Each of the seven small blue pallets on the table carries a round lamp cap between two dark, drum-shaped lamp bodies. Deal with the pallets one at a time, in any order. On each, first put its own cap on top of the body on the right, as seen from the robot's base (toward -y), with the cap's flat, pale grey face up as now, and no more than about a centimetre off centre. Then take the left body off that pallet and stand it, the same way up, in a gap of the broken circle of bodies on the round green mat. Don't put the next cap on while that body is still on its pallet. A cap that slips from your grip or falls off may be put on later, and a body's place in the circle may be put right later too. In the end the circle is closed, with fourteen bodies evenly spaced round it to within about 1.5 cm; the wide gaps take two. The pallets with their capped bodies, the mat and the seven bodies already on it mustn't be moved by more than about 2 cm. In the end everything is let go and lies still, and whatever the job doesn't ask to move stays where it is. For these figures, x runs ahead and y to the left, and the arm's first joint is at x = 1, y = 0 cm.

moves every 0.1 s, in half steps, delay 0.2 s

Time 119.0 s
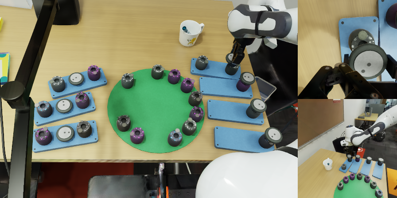C557 R606701429501600499478499402062e596581324

R514520504
R516524503
R516526503
R512522504
R509516508
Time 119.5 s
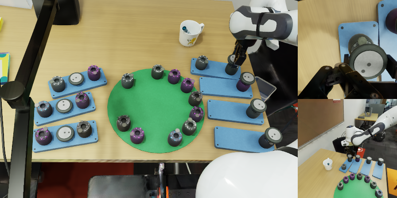C557 R608702428501600499478499403062e597582323

R507512508
R505508509
R505508509
R505508509
R505508509
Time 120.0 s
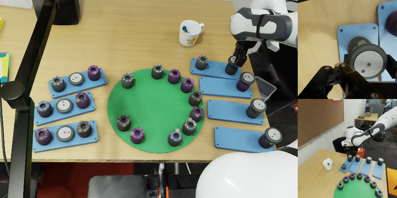C557 R608703428501600499478499402062e597584323

R503508508
R502506506
R499504503
hold
hold
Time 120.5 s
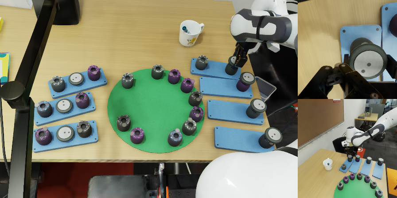C557 R609705429500600500479500402062e597585323

hold
hold
R500498500499502498520
R500500500499502498520
R502500499499502498520
R502500499498502501514
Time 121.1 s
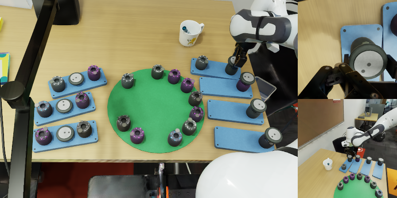C557 R609705429500600501480501402067e597585324

R472488499498502501506
R445478500
R445478500
R427478502497498499500
R417480503
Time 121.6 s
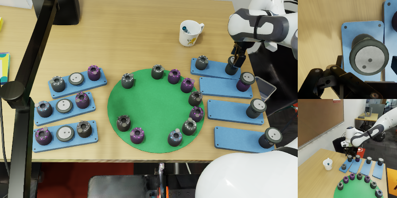C557 R605704431500600501479501402082e595585325

R414484502498496501500
R411490500
R419494498
R431496496500496500500
R444496496
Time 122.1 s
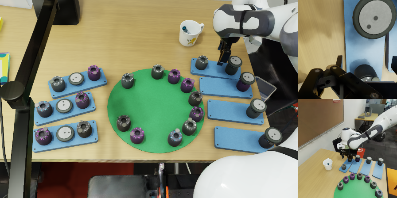C557 R590703434500600500481500402082e590583328

R456494494
R466496493
R472498491
R476500491
R478500491499498498500
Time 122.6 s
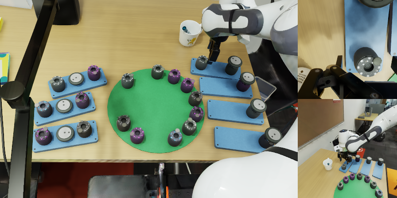C557 R581704435499600500483500402082e587583329

R478502492
R478504492
R480504492
R487504492
R493504492
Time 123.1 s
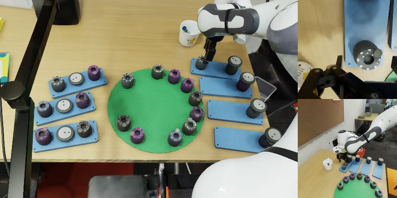C557 R577704435499600500483500401082e585583330

R499504490
R499504490
R501504489
R501504489
R499504492
R500500494
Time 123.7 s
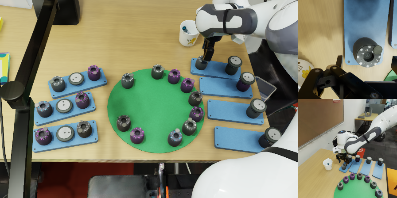C557 R577704435500600500483500401082e585583330

R501498496
R499496498
R497494499
R498494501
R498494501
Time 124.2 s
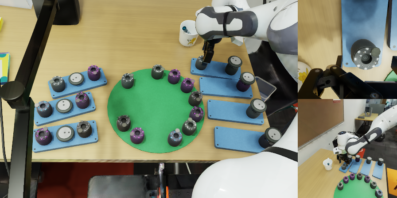C557 R577705434500600500483500401082e586583330

R500496500
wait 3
R500518500
R501540504
R500560500
R502578499
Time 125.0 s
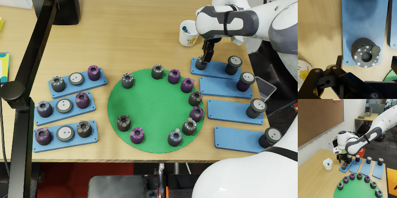C557 R576705434500600500483500401082e586584330

R502568506
R503550514
R504530520
R505518521
R505514521
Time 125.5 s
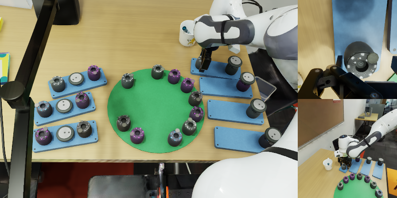C557 R576713431499600499483499401082e586588330

R504514520
R506514517501498497460
R508508516501498497460
R511502513502500499460
R511498507500500500460
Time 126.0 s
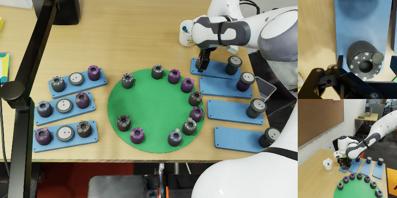C557 R575715433500600500484500401070e584590330

R507496502500500500460
R504496499498500501460
R497478491498500501460
R495462485498500501460
R494436481
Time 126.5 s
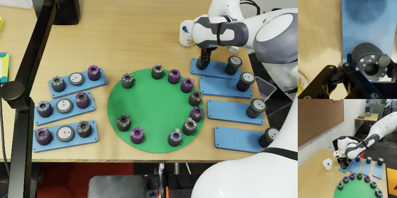C557 R577715435501600501484501401053e583591331

R492414477
R492406475
R495410472
R495430472494504502490
R493448473492504503490
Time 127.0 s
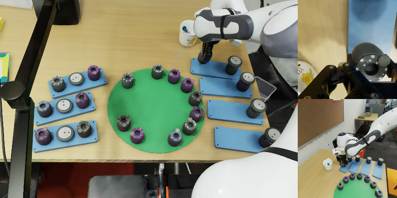C557 R577705437501600503486503401053e584586330

R490468472492504503490
R489478472492504503490
R489484472494504502490
R489486472494504502490
R489484472494504502490
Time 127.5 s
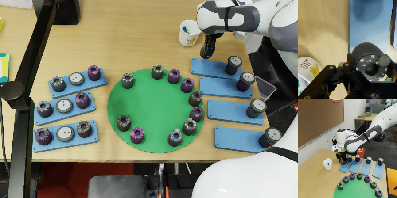C557 R578700437502600502485503401053e585581330

R491484473494504502490
R491486473494502502490
R492490477
R492496482
R492502488
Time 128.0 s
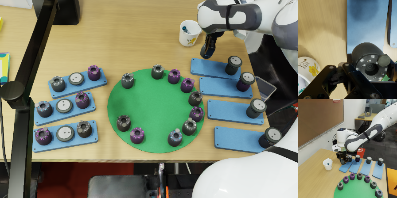C557 R577698435501600501484501401053e586579329

R494506494
R496506501
R499504504
R503502508
R503502508
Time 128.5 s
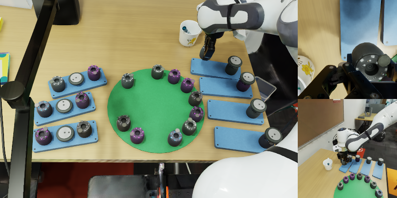C557 R576698433501600499484499401053e587577329

R503502508
R503502508
R503502508
R503502508
R502502506
R500502506
R499504504
R499504503
R497504503
R497504503
R497504503
R499502503
hold
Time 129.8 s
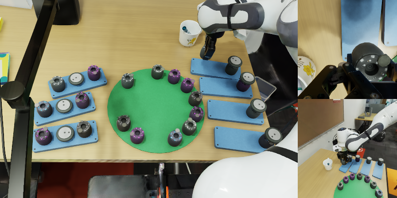C557 R577698434501600500484500401053e587578329

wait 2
R484496495
R467494490
R437494483500496500490
R418494475500494500490
R409494469500494500490
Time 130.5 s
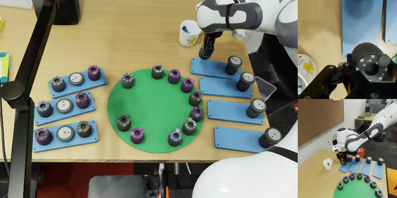C557 R573698434500600500485500401053e586578329

R409492463501492497490
R413488460503492495490
R418486458503490495490
R420486457503490495490
R420486455500490494490
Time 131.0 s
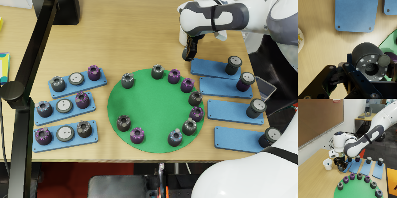C557 R554700431498600500492499400053e581576331

R422486457500490494490
R420486457502490493490
R419486460503490495490
R421488461503490495490
R421490459503490495490
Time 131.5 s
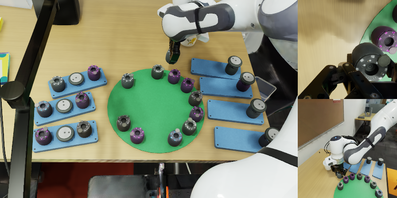C557 R537700426498600499500499400053e576574332

R421492461503490495490
R423492460503490495490
R425498464504490494490
R425504466504490494490
R440524472504492494490
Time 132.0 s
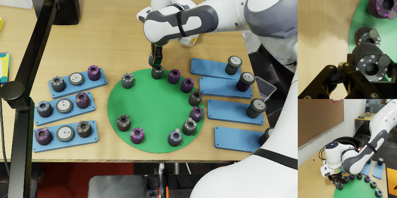C557 R520701421498600498508499400053e570574334

R455542479503492497490
R478542486503496497490
R494548496504496499490
R506546504
R507544508506498498490
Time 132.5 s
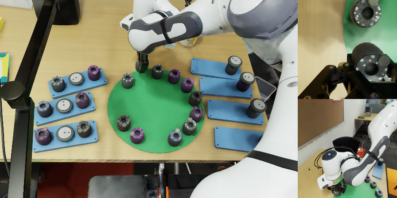C557 R510706417499600498514498401053e565576336

R505540509506496498490
R503534508506496498490
R500526506506496498490
R502522506
R503520503
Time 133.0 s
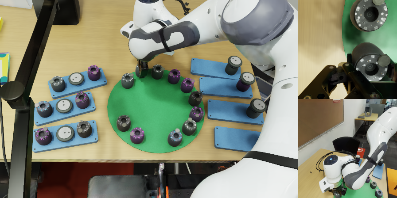C557 R510713417499600498514498401053e564581336

R505520503
R505520503
R505516503
R503510503
R504506505
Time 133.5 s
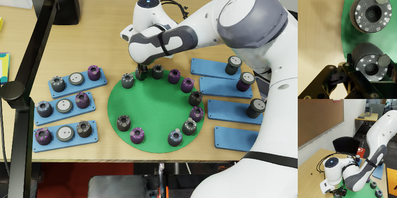C557 R511716416499600499514499401053e564583336

R504502505
R504502505
R504502505
R503502503
hold
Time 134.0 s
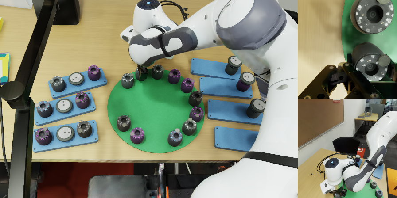C557 R511717417499600500515500401053e564584336

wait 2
R501496497
R501496497
R501496497
R501498497499502498529
R501498497499502498529
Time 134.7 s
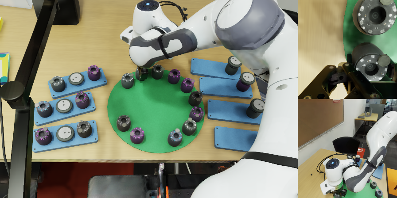C557 R511717417500600501516501401053e563584336

R501498497499500498529
R501498497499500498523
R501478491497500499514
R501456483497500499506
R485434480497496499500
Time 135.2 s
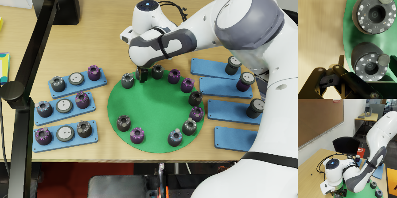C557 R511717417500600501515501401082e563583336

R470418474498494501500
R451418472496492501500
R439424468494490500500
R430440467494488500500
R420452468493488498500
